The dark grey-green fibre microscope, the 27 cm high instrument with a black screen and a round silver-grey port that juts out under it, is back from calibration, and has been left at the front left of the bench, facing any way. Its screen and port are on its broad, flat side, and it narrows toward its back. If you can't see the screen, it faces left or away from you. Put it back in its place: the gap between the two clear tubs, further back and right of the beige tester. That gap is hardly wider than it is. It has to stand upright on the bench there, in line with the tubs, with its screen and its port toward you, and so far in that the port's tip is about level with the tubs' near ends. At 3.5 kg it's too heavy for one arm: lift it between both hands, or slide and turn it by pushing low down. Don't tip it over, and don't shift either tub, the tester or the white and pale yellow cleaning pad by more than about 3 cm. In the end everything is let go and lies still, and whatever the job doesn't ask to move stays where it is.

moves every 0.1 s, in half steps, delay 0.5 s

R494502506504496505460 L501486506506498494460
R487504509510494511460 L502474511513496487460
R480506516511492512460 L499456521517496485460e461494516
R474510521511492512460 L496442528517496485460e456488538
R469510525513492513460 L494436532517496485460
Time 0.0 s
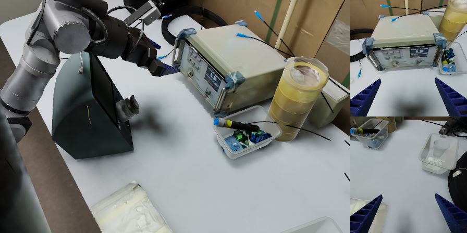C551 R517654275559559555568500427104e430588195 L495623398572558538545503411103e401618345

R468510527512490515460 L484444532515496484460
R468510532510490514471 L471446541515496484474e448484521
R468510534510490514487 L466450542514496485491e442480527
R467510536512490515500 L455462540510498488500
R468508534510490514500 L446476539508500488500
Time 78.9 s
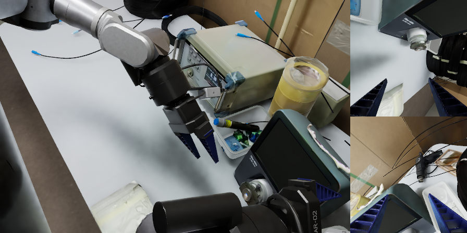C551 R565614286591533524502555416079e472614216 L518644331551569449541428444080e425575392

hold
hold
hold
hold
hold
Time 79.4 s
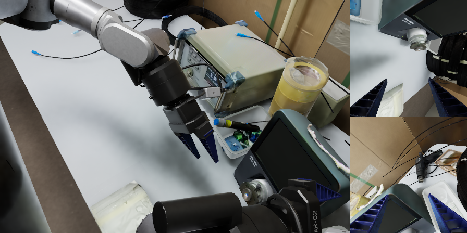C551 R565614286591533524502555416079e472614216 L518644331551569449541428444080e425575392

done
